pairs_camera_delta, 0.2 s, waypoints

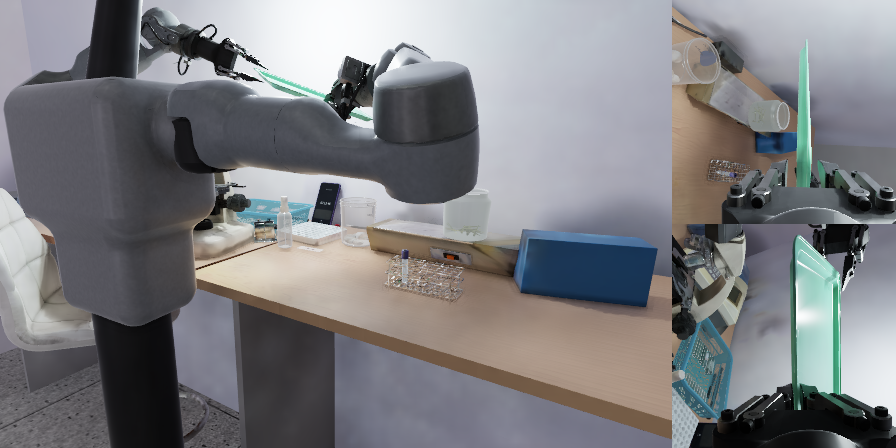R -28 -273 974, -46 -7 88, 20 -98 2, 9. L -182 -369 1047, 90 43 -5, 39 -86 -32, 32. Camera 336, 0 -98 -22

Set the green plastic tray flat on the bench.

R: rotation rx=+0.1 ry=+0.1 rz=+0.1 grip=-9 | L: position x=-27 y=-13 z=+2 grip=-1
